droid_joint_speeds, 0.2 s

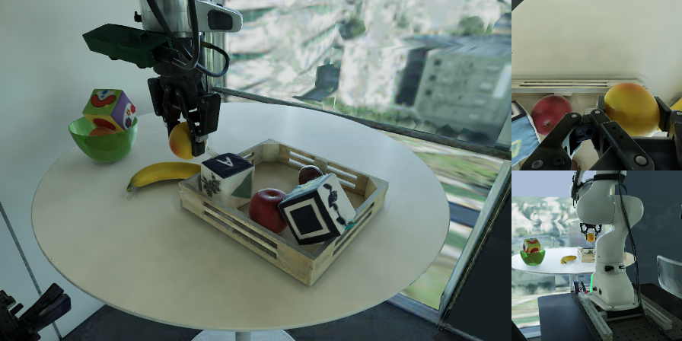R joints -5 -2 -2 -137 0 134 1, 487 -63 158, 0 1 -100, 11 99 1, 55. Camera 159 -417 382, 72 48 -50, 57 -82 3

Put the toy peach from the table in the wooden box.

[-0.02, 0.36, -0.02, 0.45, 0.02, -0.09, 0.01, 0.83]
